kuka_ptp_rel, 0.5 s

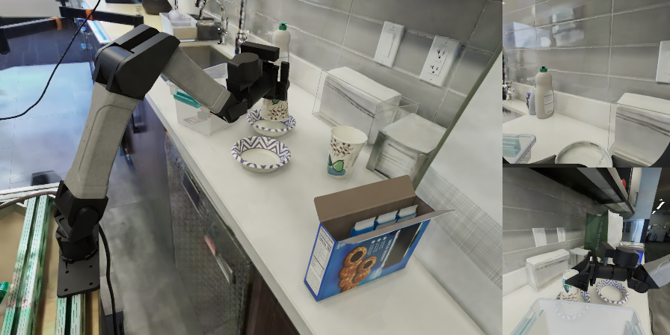R joints 22 117 75 51 -17 2, 539 273 147, 76 63 15, 63 -77 2, 63. Camera 111 -522 463, 35 75 -56, 92 -37 9

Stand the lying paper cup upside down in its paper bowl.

PTP_REL {A1 0.08, A2 0.03, A3 -0.09, A4 0.10, A5 0.12, A6 -0.02}
GRIP(62.4)
